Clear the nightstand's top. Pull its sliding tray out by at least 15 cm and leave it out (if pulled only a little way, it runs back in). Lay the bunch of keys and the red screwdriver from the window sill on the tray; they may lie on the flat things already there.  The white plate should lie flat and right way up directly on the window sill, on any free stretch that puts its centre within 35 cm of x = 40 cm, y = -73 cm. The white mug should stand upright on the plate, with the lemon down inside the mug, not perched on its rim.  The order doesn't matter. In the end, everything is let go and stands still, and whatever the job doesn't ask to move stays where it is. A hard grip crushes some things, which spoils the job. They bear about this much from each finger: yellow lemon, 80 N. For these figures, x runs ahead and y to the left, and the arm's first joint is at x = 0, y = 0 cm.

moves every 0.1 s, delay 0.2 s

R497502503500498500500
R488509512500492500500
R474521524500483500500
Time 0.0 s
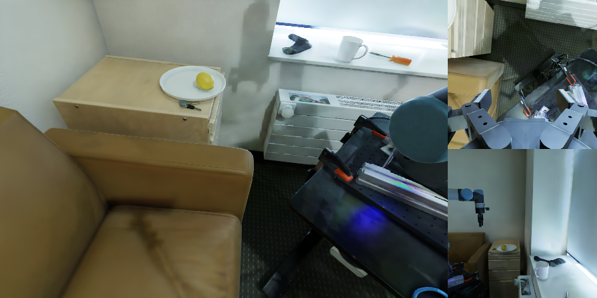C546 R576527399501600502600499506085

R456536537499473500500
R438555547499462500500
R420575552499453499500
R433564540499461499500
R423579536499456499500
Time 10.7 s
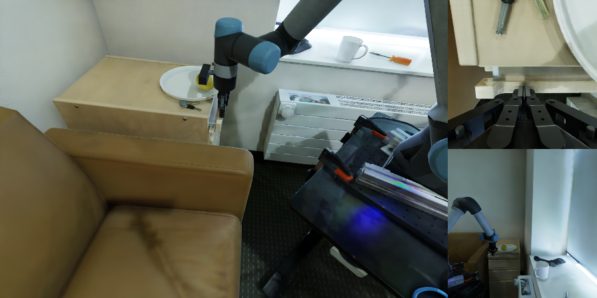C546 R507625412499600500510500599001

R525503497
R526503497
R528503497
R529503497
R529503497
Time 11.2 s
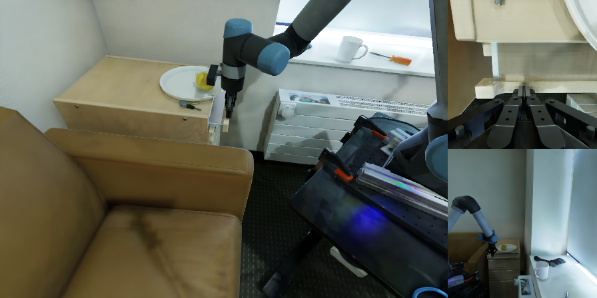C546 R512625412499600500510500599001

R530503497
R530503497
R524503497
R524503497
R525502497
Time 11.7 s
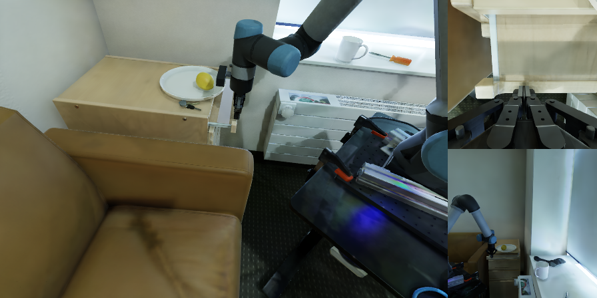C546 R520625411499600500510500599001

R527502497
R528502497
R529502496
R529502496
R529502496
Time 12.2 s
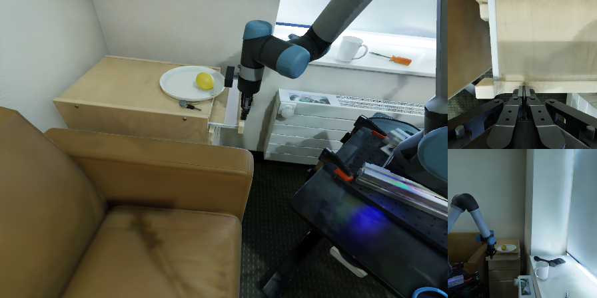C546 R527624410499600500510500599001

R528503496
R524503497
R523503497
R522502497
R522502497
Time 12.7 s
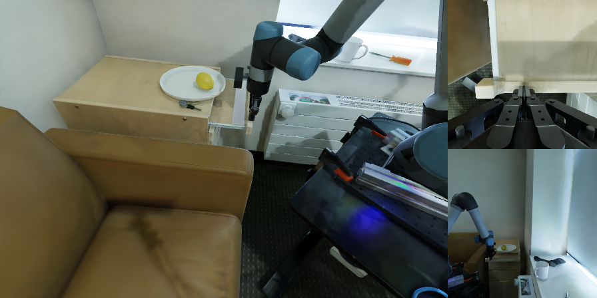C546 R533624410499600500510500599001

R521502497
R520502497
R518502497
R517502497
R516502498
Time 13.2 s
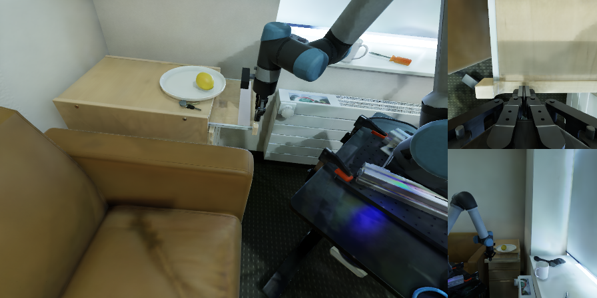C546 R538624409499600500510500599001

R515502498
R514502498
R513502498
R512501498
R511501498
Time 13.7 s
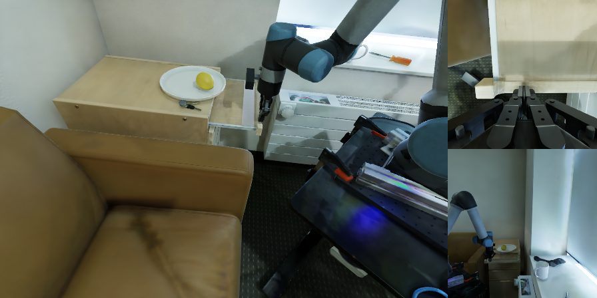C546 R541624409499600500510500599001

R510501498
R509501498
R509502498
R508502498
R508502498
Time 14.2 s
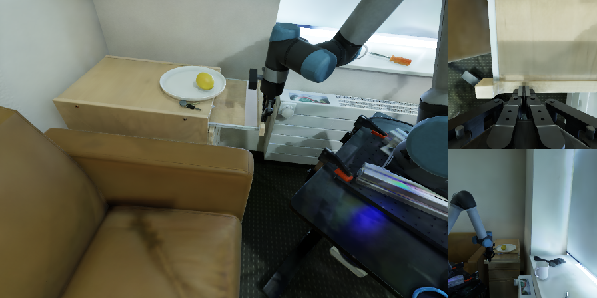C546 R543624409500600500510500599001

R508502498
R508502498
R508502498
R508501498
R508501498
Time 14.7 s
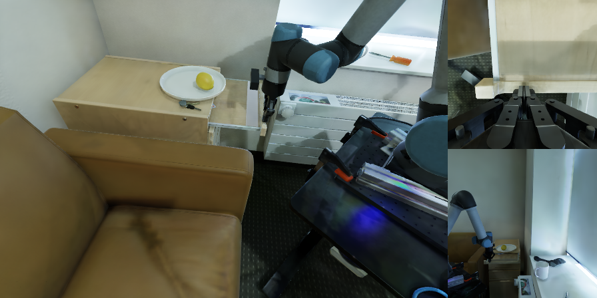C546 R545624408499600500510500599001

R508501498
R508502498
R506502498
R505502498
R504502499
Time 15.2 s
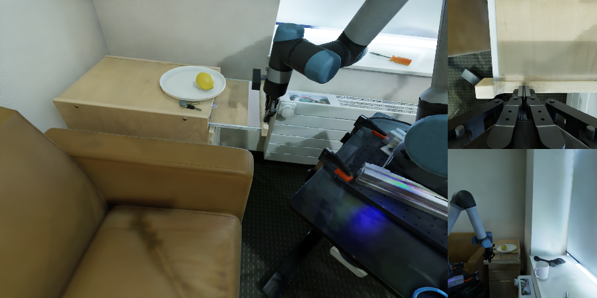C546 R546624408500600500510500599001

R504501499
R504501499
R500500500500500500499
hold
R500499500
R500498500
R500497499
R500497499
R500498499
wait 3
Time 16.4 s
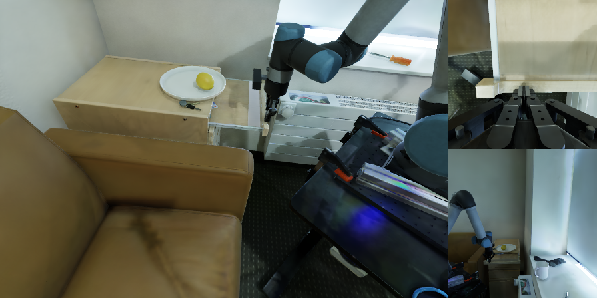C546 R546624408500600500510500599001

R501499500500500500540
R501499500500500500540
R496486503500502500540
R492474505500503500540
R475461516500510500540
R459452526500517500540
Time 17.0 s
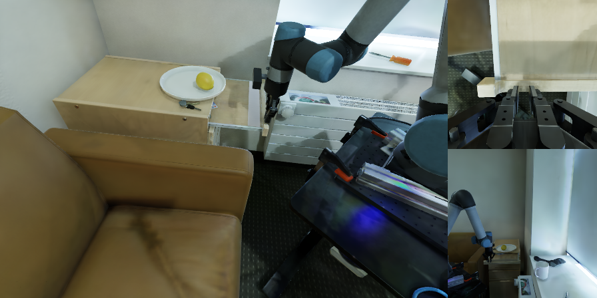C546 R545621408500600500511500599035

R462461524500516500540
R470471519500512500540
R482483511500507500531
R490491507500504500517
R495495504500502500505
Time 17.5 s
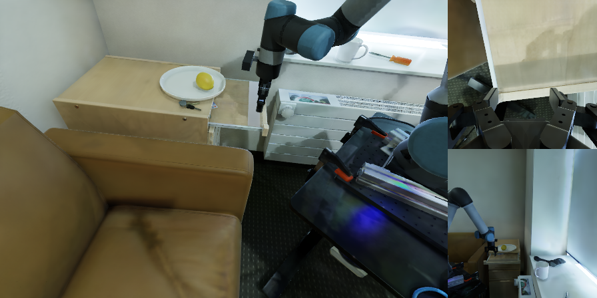C546 R537611414500600500524500597080

R497498503
R498499502
hold
hold
hold
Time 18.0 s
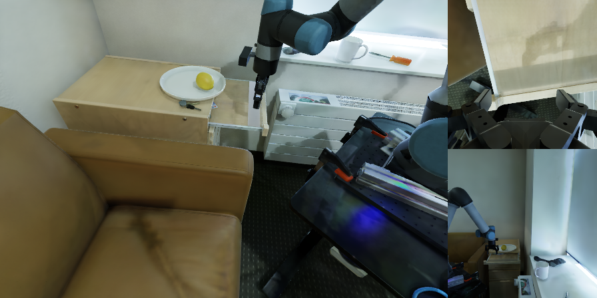C546 R535610415500600500526500597085

R497500503
R486498511500503500500
R471494523500506500500
R453490535500510500500
R437485546500514500500
R424481552500517500500
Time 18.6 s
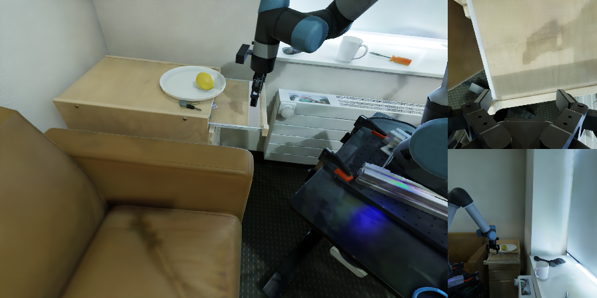C546 R531609418500600500529500596085

R415477555500519500500
R411475553499520499500
R413474548499520499500
R420475540499519499500
R432478531499516499500
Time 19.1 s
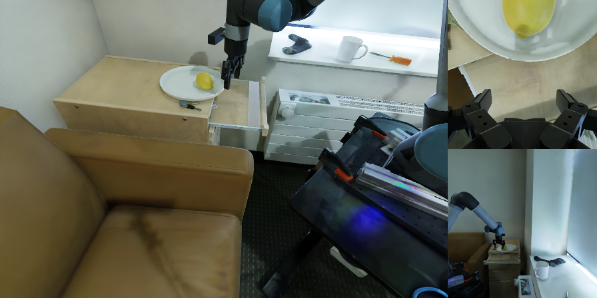C546 R507602435499600500546500589085

R449484521500512500500
R467490513500508500500
R482496507500505500500
R491499503
R497501501
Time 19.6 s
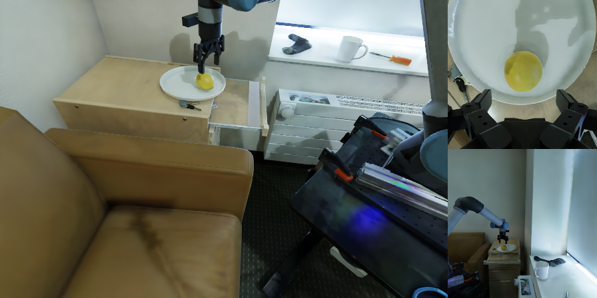C546 R490596443499600500558500582085

R499502500
R500503499
R500503499
R501502499
hold
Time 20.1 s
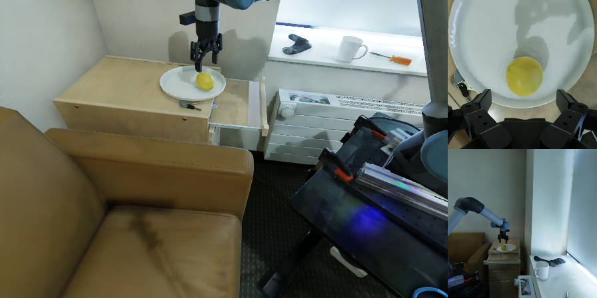C546 R489596443500600500559500581085

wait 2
R497503503
R494506505
R492507507
R493510506
R495511504
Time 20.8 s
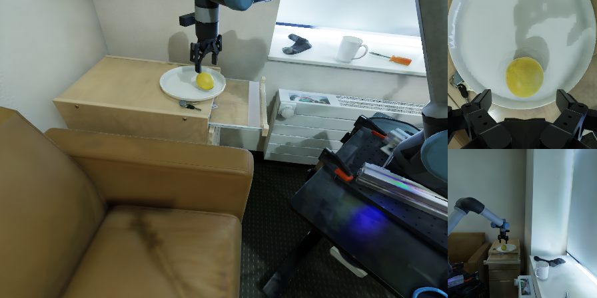C546 R488597443500600500559500581085

R497512503
R498512502
R498512501
R499511501
R499511501
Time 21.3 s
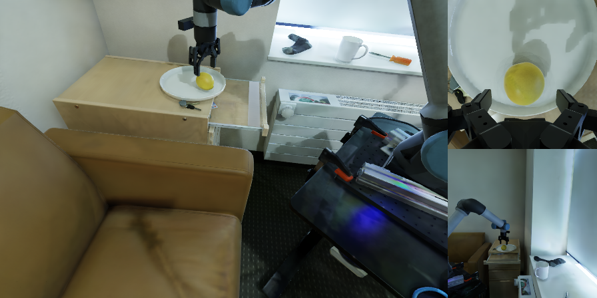C546 R487601444500600500559500581085

R500509500
R500509500
R500508500
R500508500
R500507500
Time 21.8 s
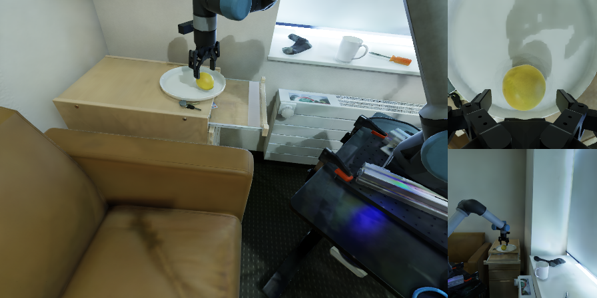C546 R487604445500600500559500581085

R500507500
R500506500
R500506500
R500505499
R500505499
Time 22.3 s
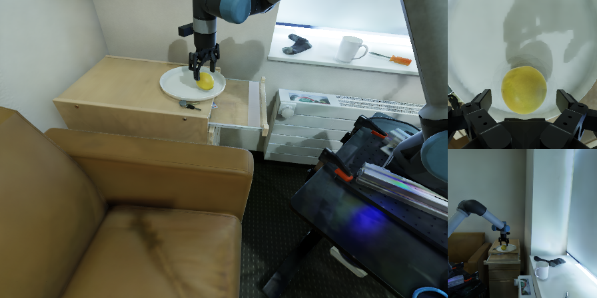C546 R487605445500600500559500581085

R500505499
R500505500
R501505500
R501505500
R501505500
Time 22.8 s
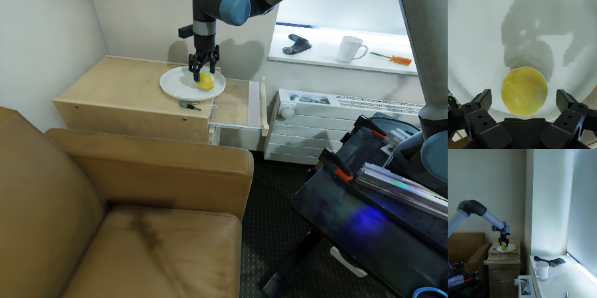C546 R487607445500600500559500581085

R501505500
R500505500
R500504500
R500503500
R500502500
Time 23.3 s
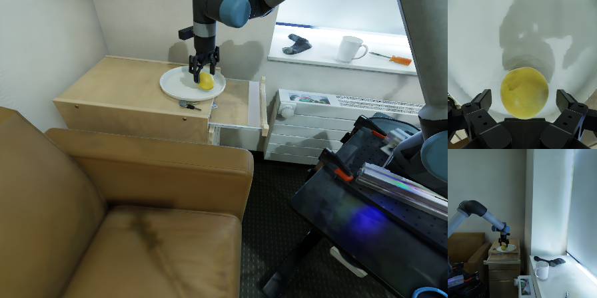C546 R487608445500600500559500581085

hold
hold
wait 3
R501500500500500500460
R500499500500500500460
R500499500500500500460
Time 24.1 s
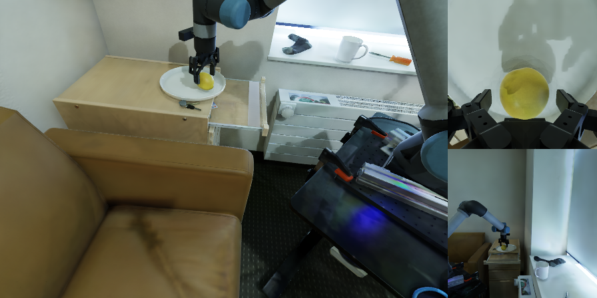C546 R487608444500600500559500581084

hold
R500499500500500500460
R500499500500500500460
R500499500500500500460
R500499500500500500460
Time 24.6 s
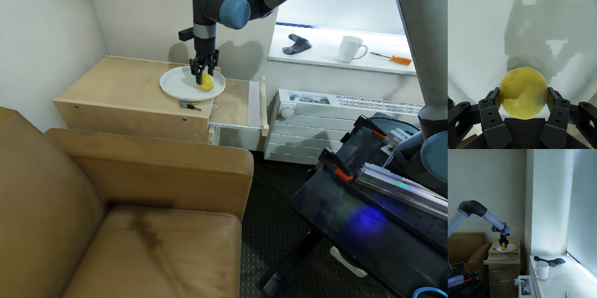C546 R487608444500600500559500581057

R500487500
R501474500
R514458500500504500490
R526445501500507500490
R543441502500512500490
R557441502500516500490
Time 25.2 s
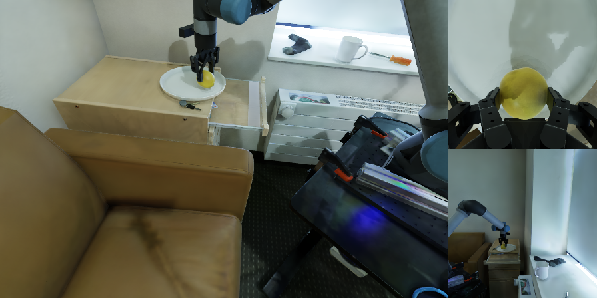C546 R490600444500600499561500579057

R567443502500518500490
R572445501501520500490
R556459501501515500490
R558459501501516500490
R560459501500516500490
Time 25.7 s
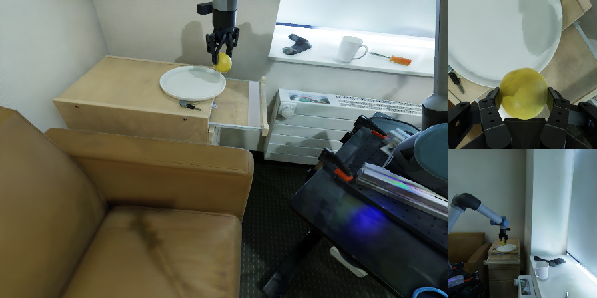C546 R508584444500600500574500568057

R566455501500518500490
R571451501500520500490
R556462500500515501490
R539473500500511501490
R522484500500506501490
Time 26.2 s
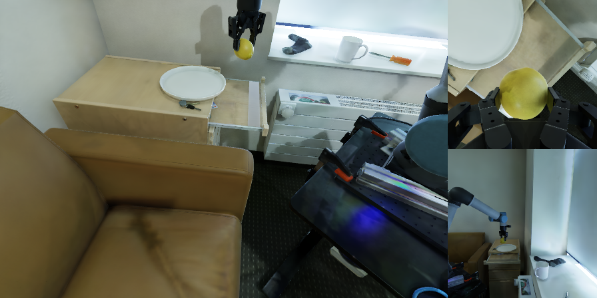C546 R526572445500600499584500554057

R511492500500503500490
R505495500
R503497500
R502498501
hold
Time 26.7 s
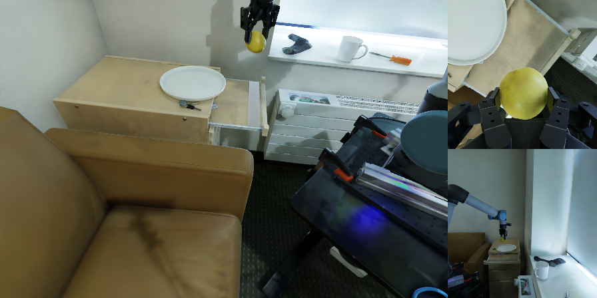C546 R530569444500600499586500551057

hold
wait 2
R504501507501501500490
R520501526501505500490
R545501553500510500490
R578501582500516500490
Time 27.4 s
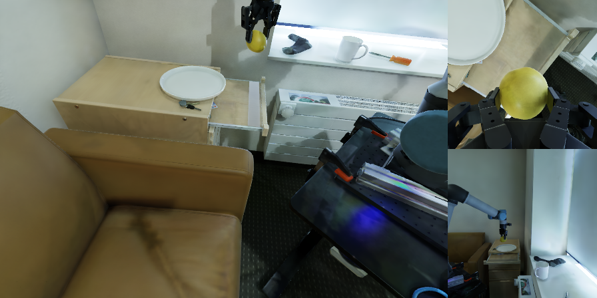C546 R533569447500600500587500549057

R570501573500514500490
R599501589500518500490
R578501567500513500490
R610502581500518500490
R587502561500514500490
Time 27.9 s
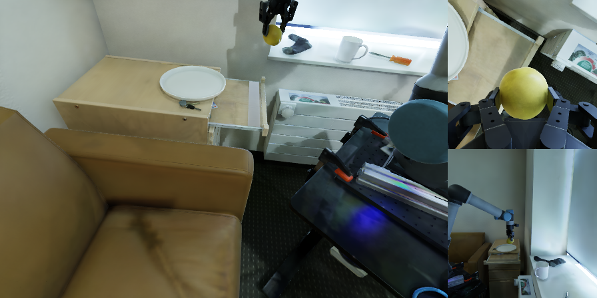C546 R556569469500600500594500535057

R622503573500519500490
R597502555500515500490
R632503562500519500490
R603503546500515500490
R634503548500518500490
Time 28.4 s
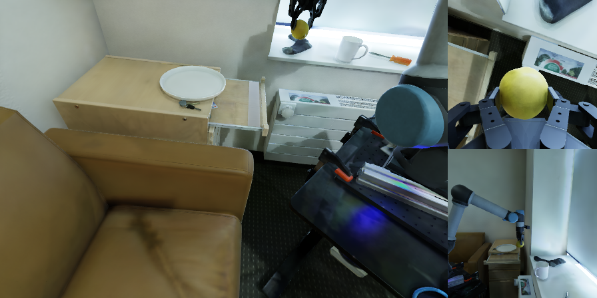C546 R585569487500600500598500520057

R603503534500514500490
R627503532500517500490
R637503527500518501490
R611503519500514501490
R607503514500513501490
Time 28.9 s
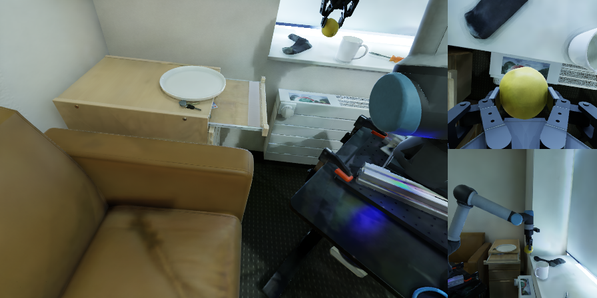C546 R621569499500600500600500502057

R583503508500510500490
R557503505500507500490
R536502503500505500490
R519502502
R509502502
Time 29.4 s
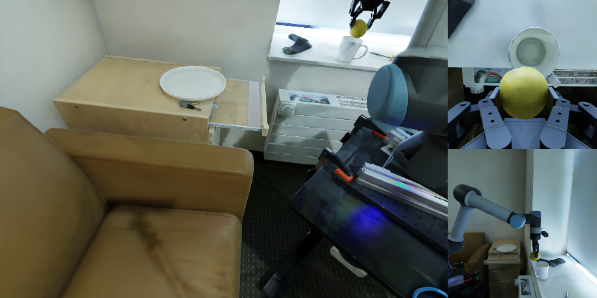C546 R648570502500600500600500490057

R504502502
R502502502
R501501502
hold
hold
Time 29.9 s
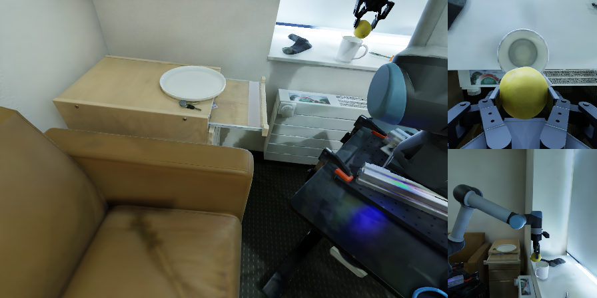C546 R650570502500600500599500489057

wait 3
R510499483500502500490
R528499451500506500490
R536499434500508500490
R531498441500507500490
R522499457500505500490
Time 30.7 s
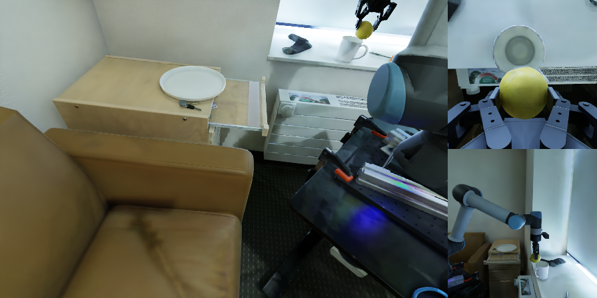C546 R654570496500600500599500486057

R512499475
R506499487
R502499493
R501498496
R500499498
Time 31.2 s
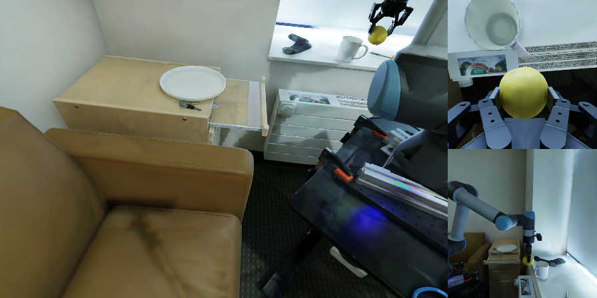C546 R659570486500600499598500482057

hold
hold
hold
hold
hold
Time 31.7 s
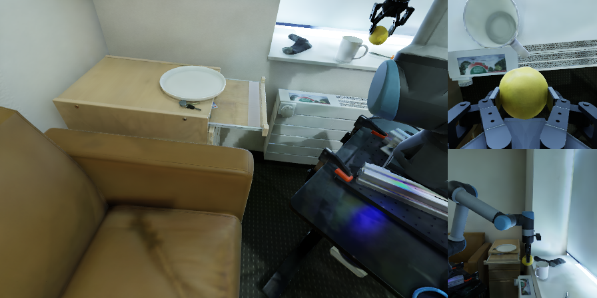C546 R660570485500600500598500482057

R508500492500502500490
R522500475500505500490
R529500466500507500490
R526500469500506500490
R518500477500504500490
R510500487
R505500493
R503500497
